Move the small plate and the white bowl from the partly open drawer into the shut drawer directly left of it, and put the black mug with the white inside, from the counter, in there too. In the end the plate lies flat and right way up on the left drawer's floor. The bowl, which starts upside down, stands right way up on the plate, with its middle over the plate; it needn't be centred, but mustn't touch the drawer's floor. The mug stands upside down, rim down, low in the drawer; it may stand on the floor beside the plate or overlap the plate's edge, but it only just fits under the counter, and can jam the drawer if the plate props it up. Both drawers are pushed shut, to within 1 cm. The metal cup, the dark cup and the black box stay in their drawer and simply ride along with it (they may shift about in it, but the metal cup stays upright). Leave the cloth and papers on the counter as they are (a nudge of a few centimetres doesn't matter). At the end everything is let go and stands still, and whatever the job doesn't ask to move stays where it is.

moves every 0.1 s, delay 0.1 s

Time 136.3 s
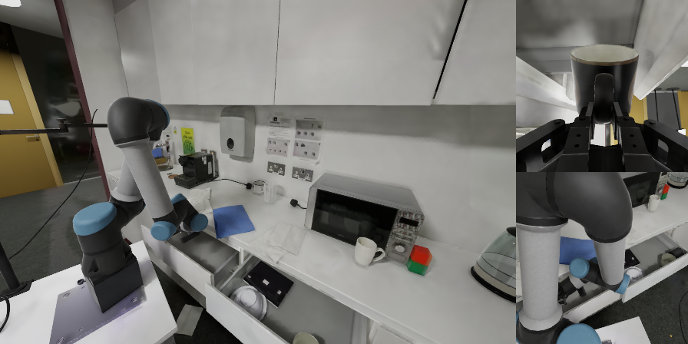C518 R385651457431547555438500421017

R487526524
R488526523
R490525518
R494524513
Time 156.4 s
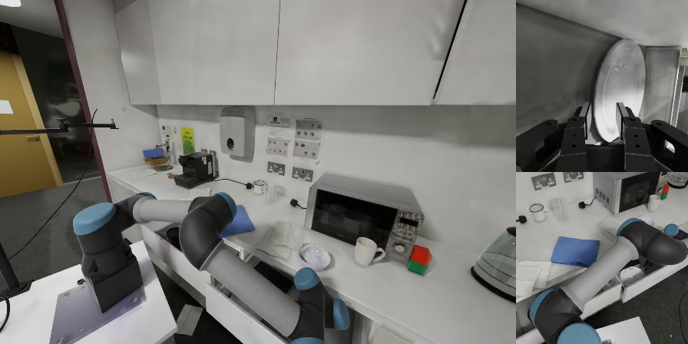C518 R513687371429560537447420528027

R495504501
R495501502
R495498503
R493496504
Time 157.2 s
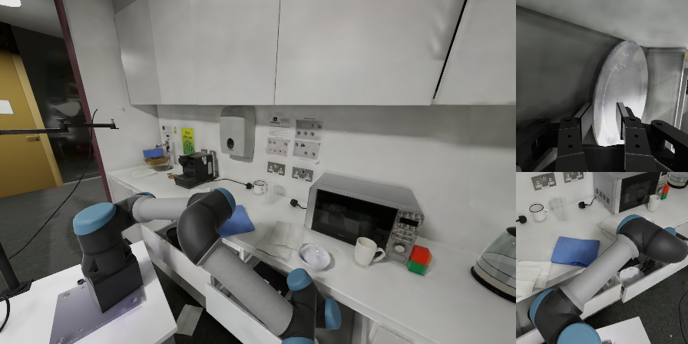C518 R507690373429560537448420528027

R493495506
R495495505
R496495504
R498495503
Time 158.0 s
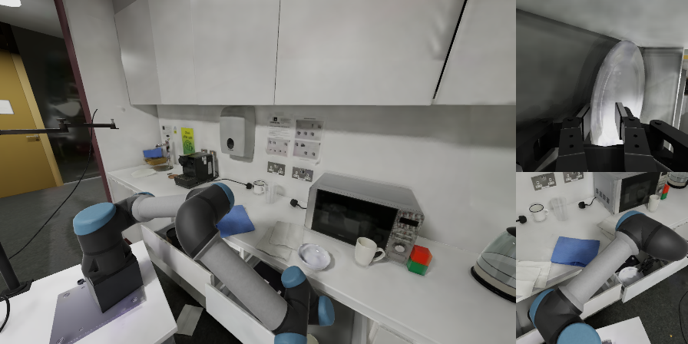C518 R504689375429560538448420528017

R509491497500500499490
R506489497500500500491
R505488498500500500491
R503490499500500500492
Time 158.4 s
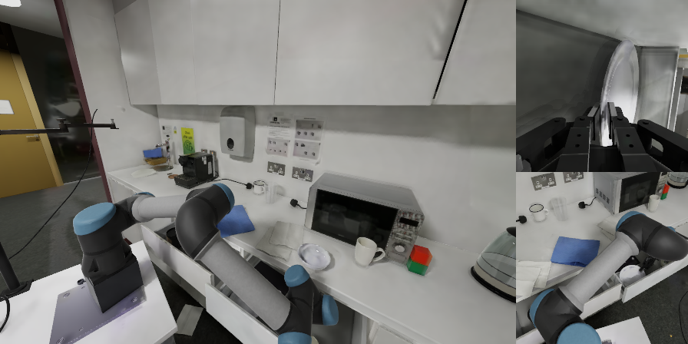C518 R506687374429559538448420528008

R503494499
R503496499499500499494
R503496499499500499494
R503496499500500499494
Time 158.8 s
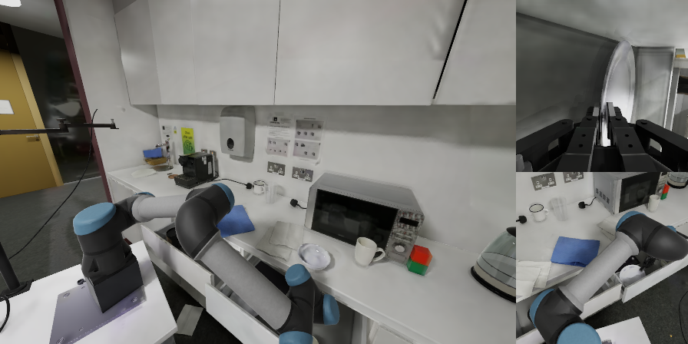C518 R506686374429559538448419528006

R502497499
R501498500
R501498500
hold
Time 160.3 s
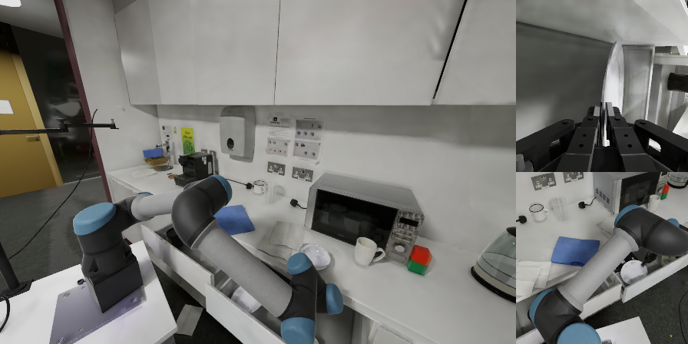C518 R508673374430561538447421529005

R494440508499503498496
R490439509498504498496
R476443511498505499496
R466447512498506499496
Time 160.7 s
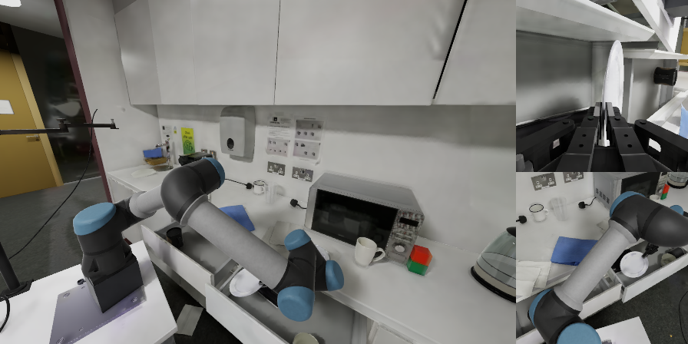C518 R506652377433563539446422532005

R451451515497507500496
R446452515496508499496
R441456517496508500496
R441459519497509500496
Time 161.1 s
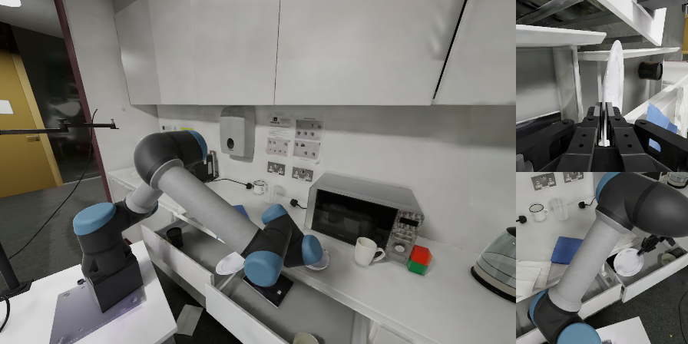C518 R491636381436565542448424539005

R439469524497508501496
R439477528497508501496
R438487533497507501496
R438492537497508502496
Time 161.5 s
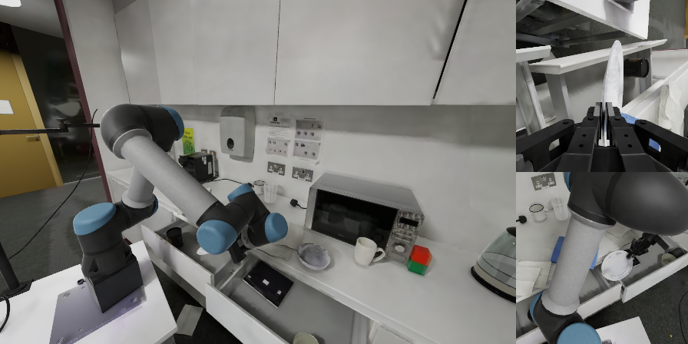C518 R469624390441567545452426547005

R437496539497507502496
R437496539497507503496
R440500539498507503496
R443503539498507503496
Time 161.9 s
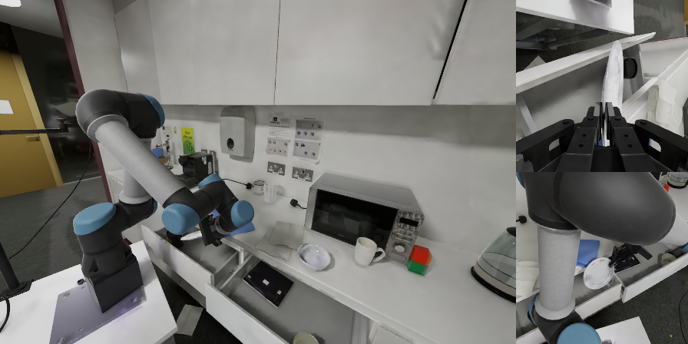C518 R444621405444567549460427555005

R450510539498507502496
R454514538497506502496
R461518535498506503496
R465517531498505503496
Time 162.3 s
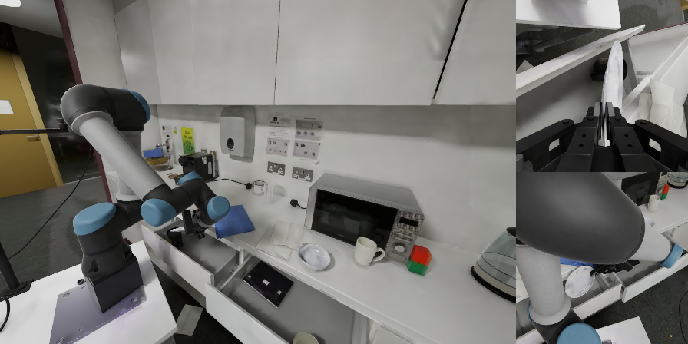C518 R426625419447567551466428560005

R476512522499504502496
R482508516
R492504507
R495502504
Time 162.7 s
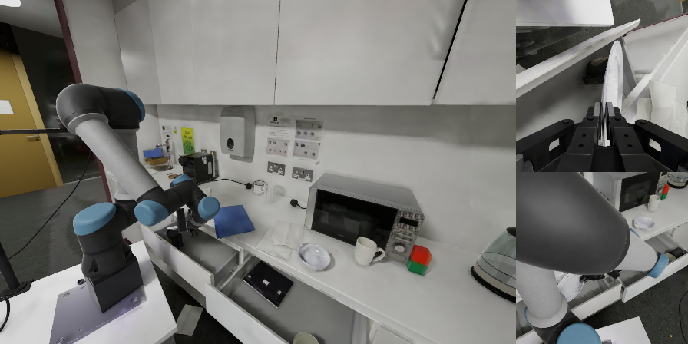C518 R418629426448567552470428563005

hold
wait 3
R499507501
R500513502
R501526504
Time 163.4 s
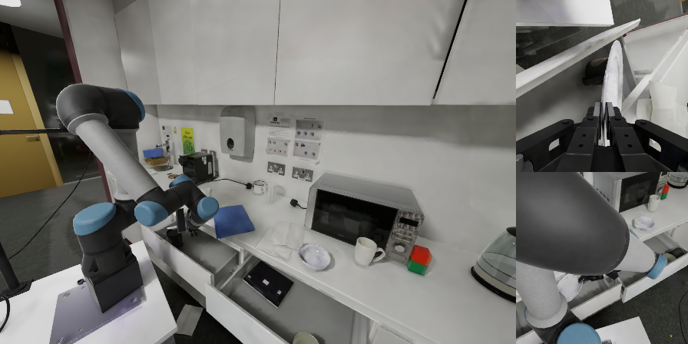C518 R417630427448567552470428563005

R502535506
R504542508500500500495
R506543509
R511541511500500499495
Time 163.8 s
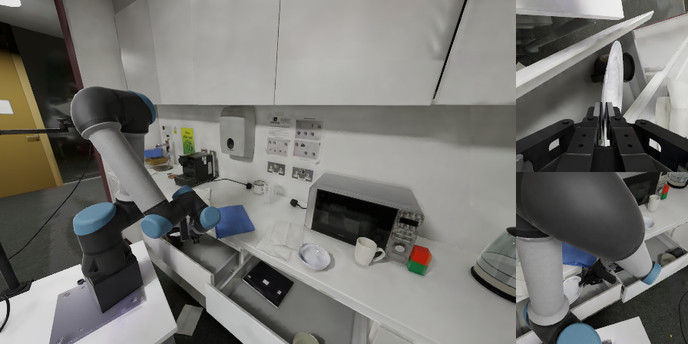C518 R419642429448567552470428563005

R514540512
R516537512501499498495
R516536511
R514533508501497498495
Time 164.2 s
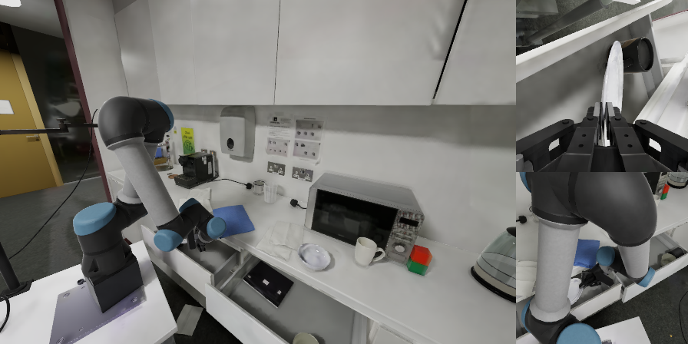C518 R423655432449568552469428562005

R512531506500497498495
R510528503500496497495
R510527502500496497495
R508527502501493497495
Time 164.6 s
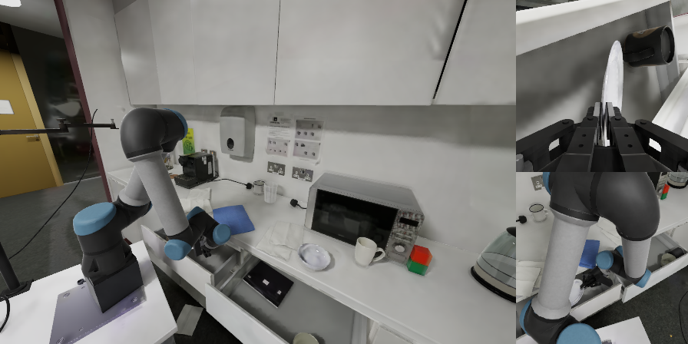C518 R428667435449570551464429561005

R506527503501491498495
R502525505503488497495
R500524505504486497495
R497523506505487497495
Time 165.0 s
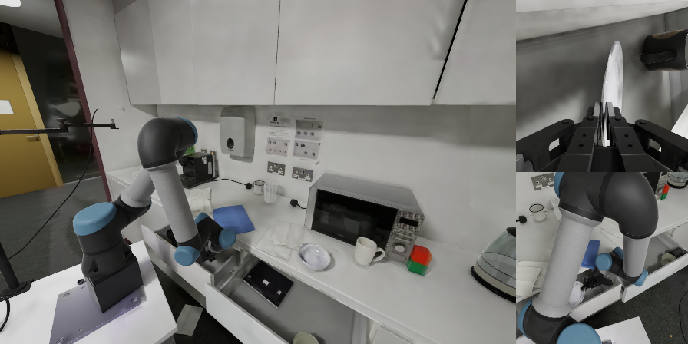C518 R430676436446570546454429554005

R497523505505488497495
R495521505504492498494
R496521505503494499494
R496518504501497500493
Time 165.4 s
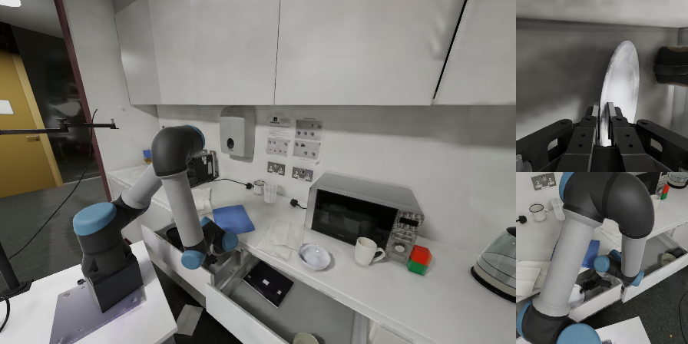C518 R429684438443570543445428543008

R496515503501498499492
R497510502501499499491
R497508501500499500491
R499504500500500501516
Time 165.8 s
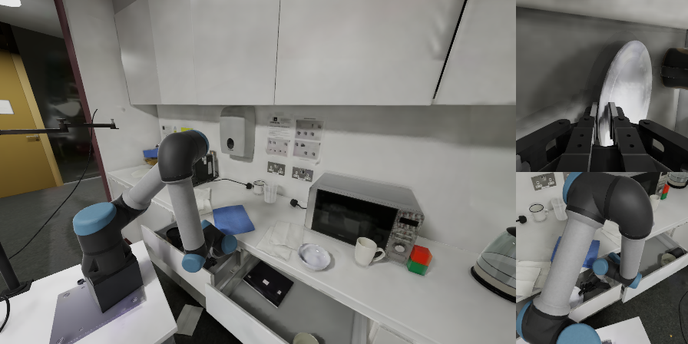C518 R428688440442570543444428541010

R499503500500500500516
R499502500500500500516
R499502500500499500511
hold
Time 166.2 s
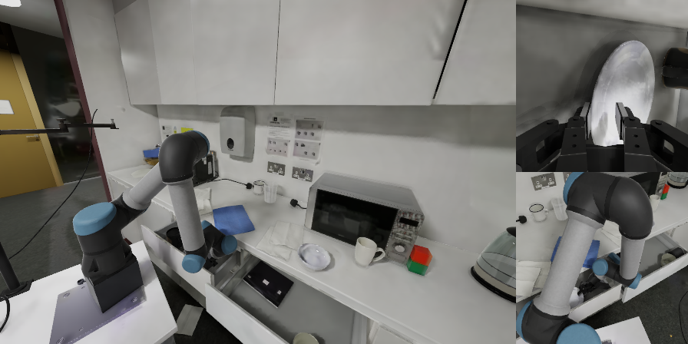C518 R428689440442570543444428541026

hold
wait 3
R501499499
R502498498
R505494496
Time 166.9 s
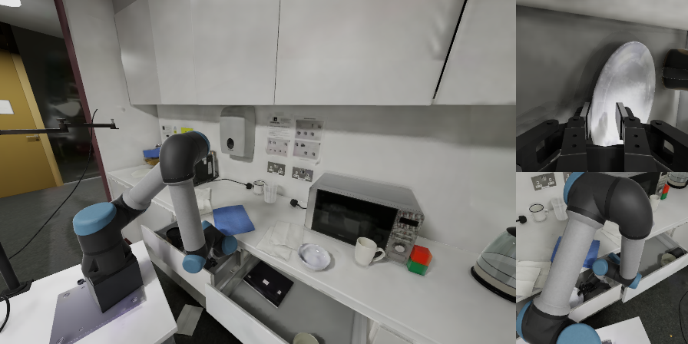C518 R427689440442569542444428541026

R507490495499501500500
R507483495498503500500
R506480495497505500500
R504475495496509501500
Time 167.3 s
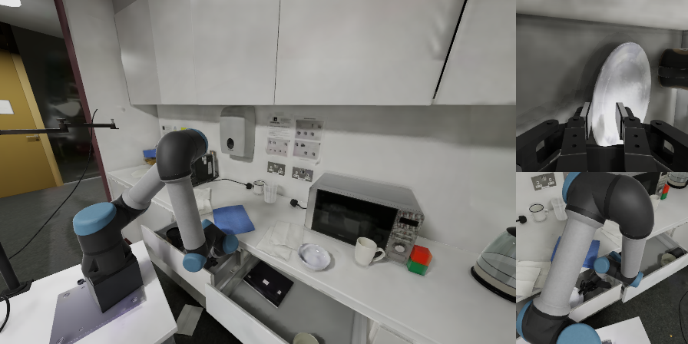C518 R429686438441569542445428542026

R503473495495512502500
R502469494495515503500
R502466492495515503500
R498459490495514502500
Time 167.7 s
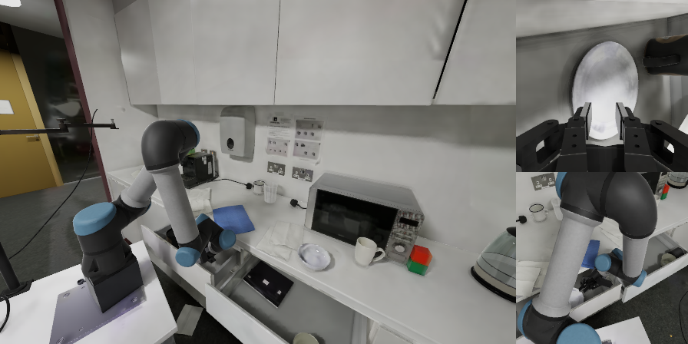C518 R429676436446570547455429555026

R495454489495512501500
R496448486497511499500
R498445482498510499500
R506442475498509498500
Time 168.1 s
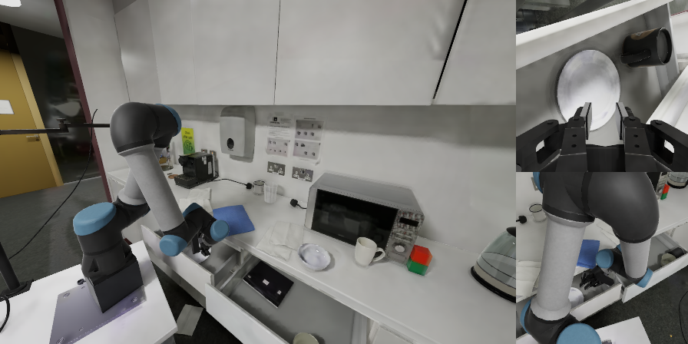C518 R427660432452572551466431564026

R513442471497509497500
R530449467497510496500
R541456466497511495500
R559466464497513495500
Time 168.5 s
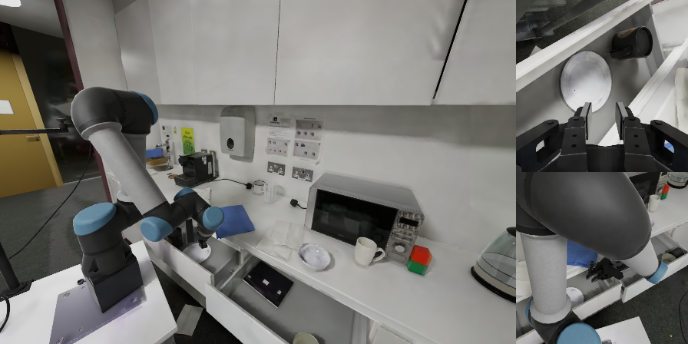C518 R434640422461575554472434570026

R568471463496514494500
R577476463496515494506
R578477463496515494506
R578478463496515494507
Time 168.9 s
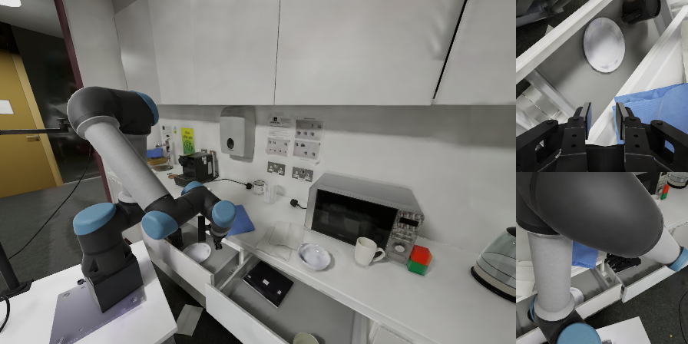C518 R458630408476579556480440577029

R577478462496515494500
R577481464496516495500
R576485466496516496500
R576491470495517498500
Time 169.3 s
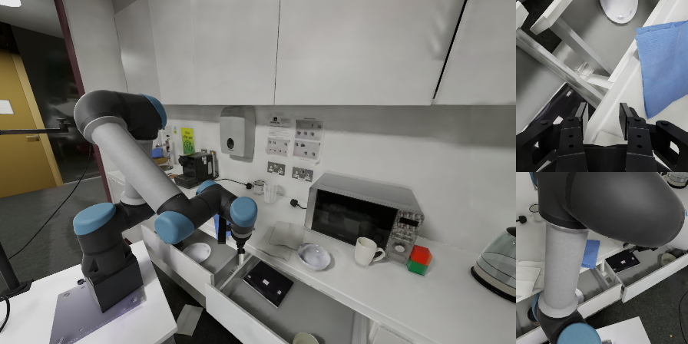C518 R483623397490583555490444582033

R575495472494518499500
R575498474494519500500
R575500475494519500500
R574502476495518501500
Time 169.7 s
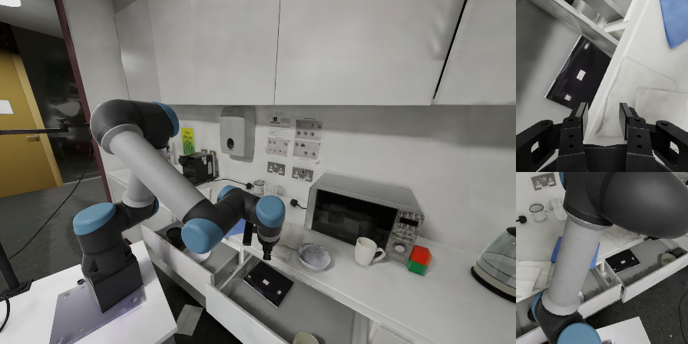C518 R514621385505587549510451587033

R573502477495518501500
R566505482496515501500
R560507486496512500500
R546511494498506500500
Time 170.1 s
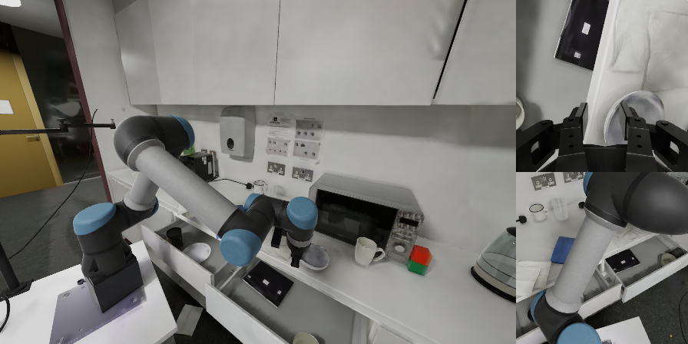C518 R540622377513590542529456585033

R537511498499503500500
R522510502
R515507501
R506503501
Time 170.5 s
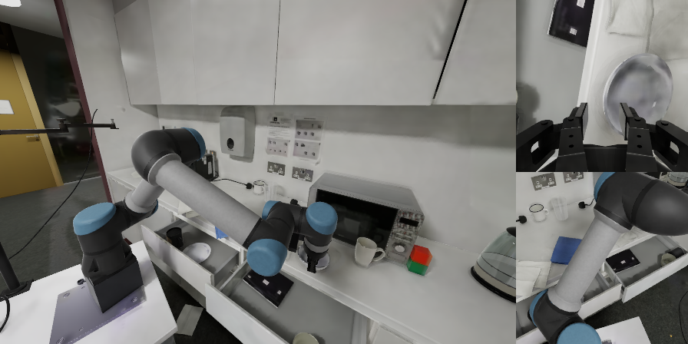C518 R552626376515591540533458584033

R503501500
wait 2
R501503502
R501507504
R502515508
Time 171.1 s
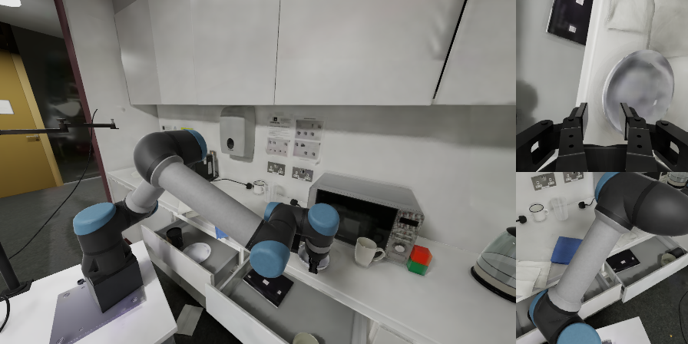C518 R553627376515591540533458584033

R501521511
R502523511
R501520510
R501515507500500500495
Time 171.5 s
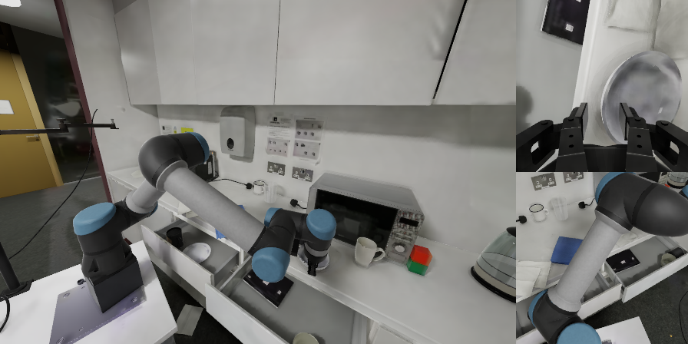C518 R554634380515591540533458584033

R501510505500500500495
R500505502500500500467
R500503501500500500472
R499501500500500500474
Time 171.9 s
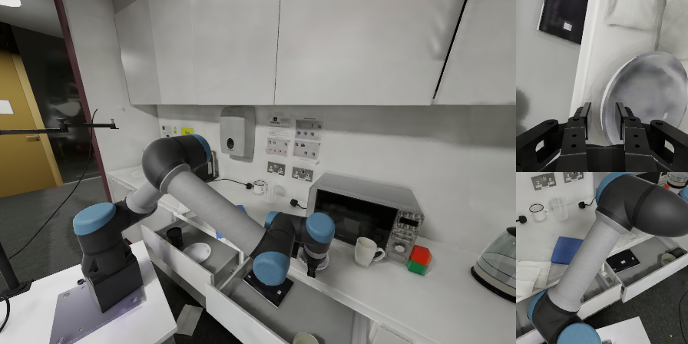C518 R554637381515591540533457584019

R500500500500500500489
R500500500500500500493
R500500500500500500493
R500500500500500500493
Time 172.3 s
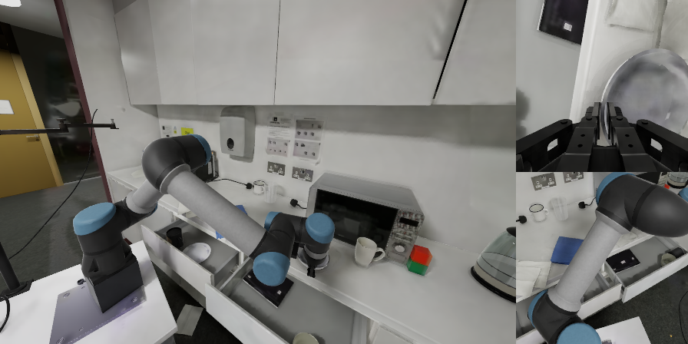C518 R554637381515591540533458584007

hold
R500497500
R499494500
R492486500500499500493
R486477499499498500493
R471469498499495500493
R460465497500492499493
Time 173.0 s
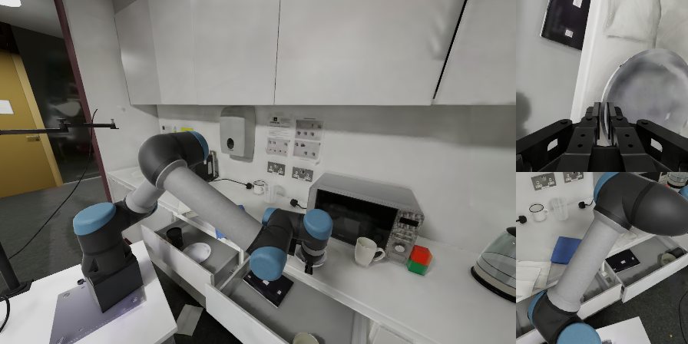C518 R550633382514591540531458585007

R443468501500488499493
R434473505500485499493
R422483512500482499493
R418490516500480499493
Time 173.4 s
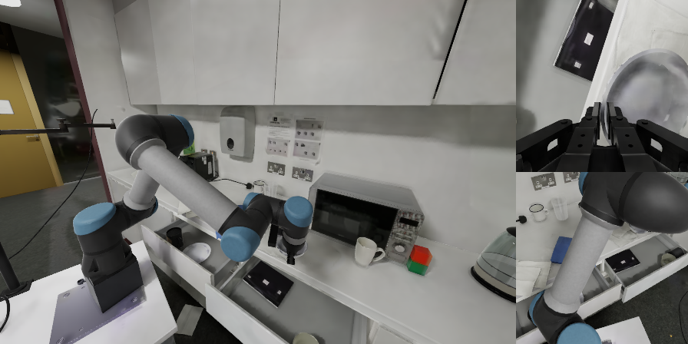C518 R529624383507591542518458589007

R414494520500479499493
R414495520500478499493
R413496521500478499493
R414497521500479499493
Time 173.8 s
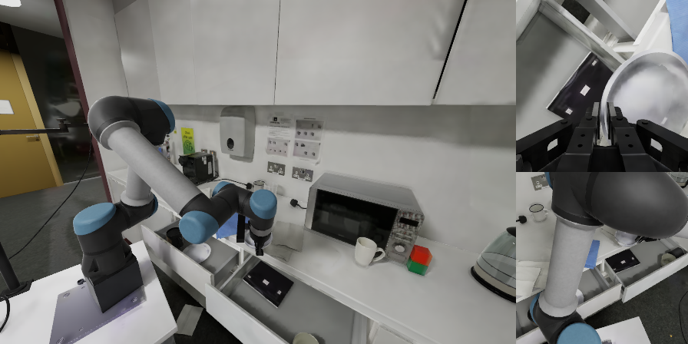C518 R498623390496590543493457590007

R416499524499481500493
R417500527500483500493
R420502530500484499493
R420502532500485499493
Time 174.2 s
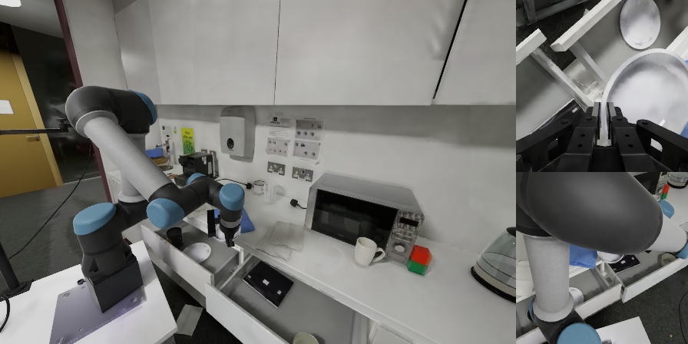C518 R467624400486590540472457586007

R422504533499486499493
R422504533500486500493
R431510531500488499493
R438514530500490499493
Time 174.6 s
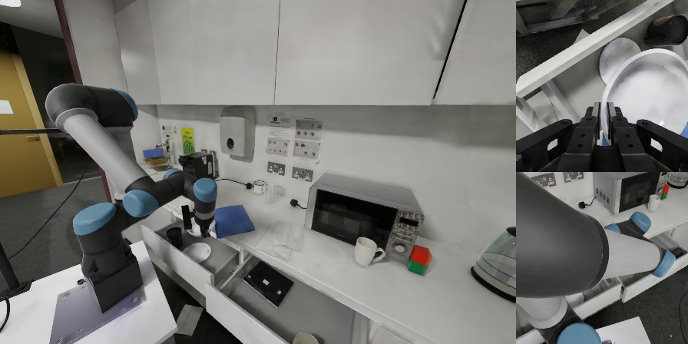C518 R441626410480591537459457581007

R451523528499494499493
R459528527499497499493
R470530523
R474528521
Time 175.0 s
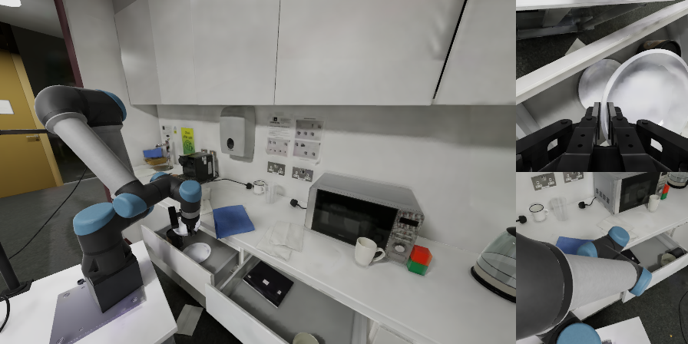C518 R420635422477591535451458577007

R483520515
R488514511
R495506505
R497502502
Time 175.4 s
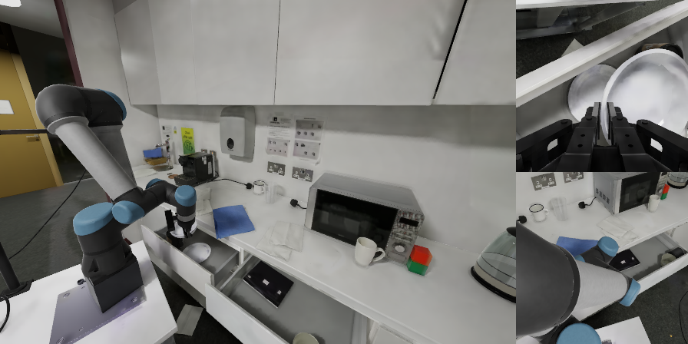C518 R414642427478591535451459577007

hold
hold
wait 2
R502505501
R503510502
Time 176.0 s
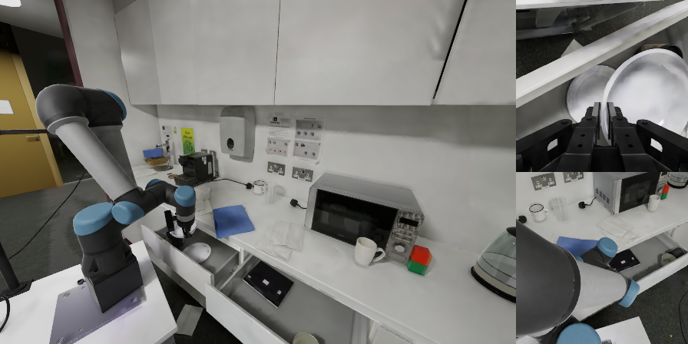C518 R414642427478591535451459577007

R505521505
R506529506
R508536509499499500493
R509538511
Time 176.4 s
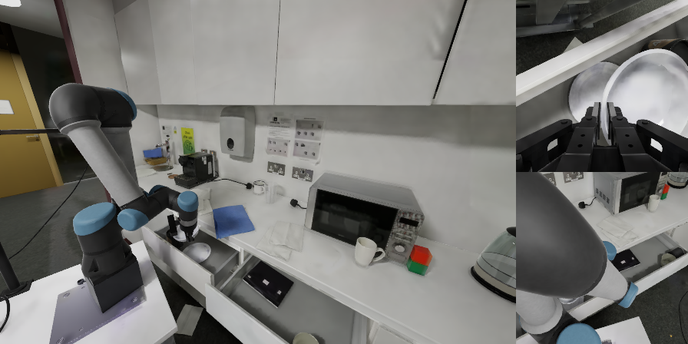C518 R416650429478591535451459577007

R511539515498498499493
R512539516498498499493
R512538516498497499493
R510536514499497499493
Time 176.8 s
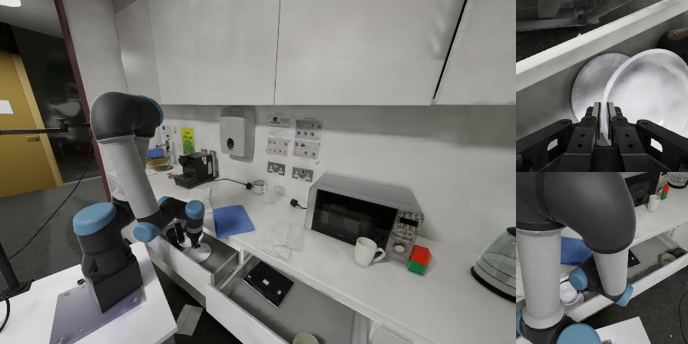C518 R420664434478592532448461576007

R509534512499496499493
R508533511499496500493
R507529509500497500493
R505526507500498500493
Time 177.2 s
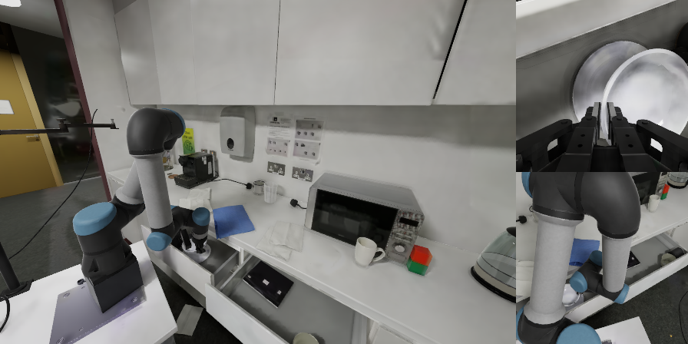C518 R423676438477593530445463574007

R503520504
R502516502
R501510500
R501507500
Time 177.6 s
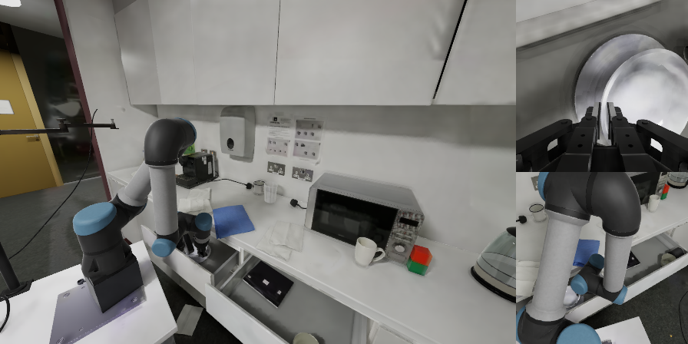C518 R424683440477593530444463574007

R501504500500499500521
R501502500500499500521
R501501500500500500521
R500500500500500500510
